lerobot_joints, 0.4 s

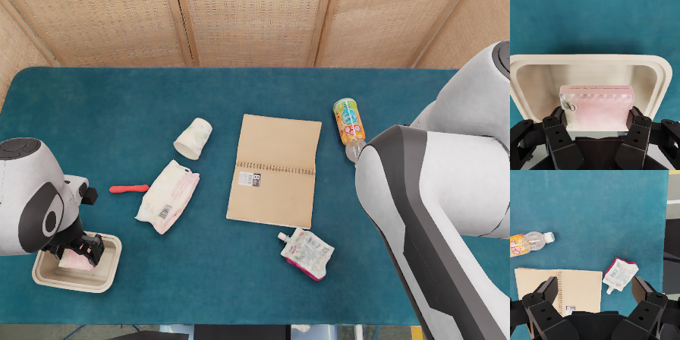R joints -6 -30 7 -148 4 119 44, 380 -235 294, 0 0 -100, -100 0 0, 85. L joints 8 -5 15 -162 17 135 -33, 234 381 75, -40 3 -92, -6 -100 -1, 62. Camera 169 -10 868, 36 2 -93, 8 -100 1
{"right_j1.pos": -6.0, "right_j2.pos": -29.6, "right_j3.pos": 7.4, "right_j4.pos": -148.3, "right_j5.pos": 4.1, "right_j6.pos": 118.6, "right_j7.pos": 44.0, "right_grip.pos": 100, "left_j1.pos": 8.3, "left_j2.pos": -4.8, "left_j3.pos": 14.8, "left_j4.pos": -162.3, "left_j5.pos": 16.6, "left_j6.pos": 135.3, "left_j7.pos": -33.0, "left_grip.pos": 73}

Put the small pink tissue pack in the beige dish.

{"right_j1.pos": -6.0, "right_j2.pos": -29.6, "right_j3.pos": 7.4, "right_j4.pos": -148.3, "right_j5.pos": 4.1, "right_j6.pos": 118.6, "right_j7.pos": 44.0, "right_grip.pos": 100, "left_j1.pos": 8.8, "left_j2.pos": 2.5, "left_j3.pos": 15.3, "left_j4.pos": -162.4, "left_j5.pos": 17.1, "left_j6.pos": 142.6, "left_j7.pos": -33.0, "left_grip.pos": 58}
